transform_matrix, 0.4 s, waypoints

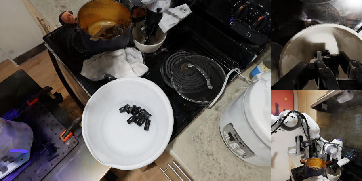R 657 -96 77, 1 8 -100, -99 11 -1, 31. Camera 187 -409 660, 35 29 -89, 65 -76 0
matrix: -0.113 -0.993 0.014 0.657 -0.990 0.114 0.081 -0.096 -0.082 -0.005 -0.997 0.077; gripper: 0.031

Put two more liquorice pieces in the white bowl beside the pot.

matrix: -0.111 -0.994 0.023 0.666 -0.988 0.113 0.108 -0.095 -0.110 -0.011 -0.994 0.044; gripper: 0.000
